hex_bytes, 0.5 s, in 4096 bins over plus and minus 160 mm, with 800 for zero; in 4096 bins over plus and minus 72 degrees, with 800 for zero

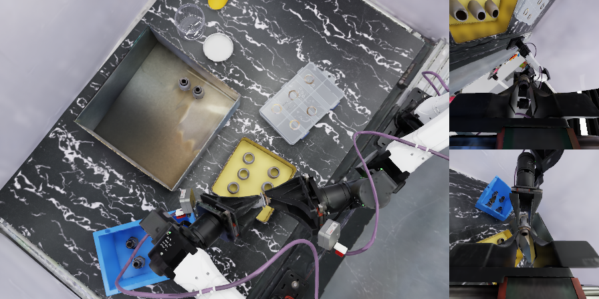R 102 796 2, -97 2 -23, -17 -72 67, 25. L 62 799 -5, 66 47 59, -19 -65 73, 27. Camera 1027, 0 99 14, 100 0 0

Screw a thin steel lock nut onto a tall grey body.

83D87B7F9820816CD3FFF7FC8068018017FE7FDFFF
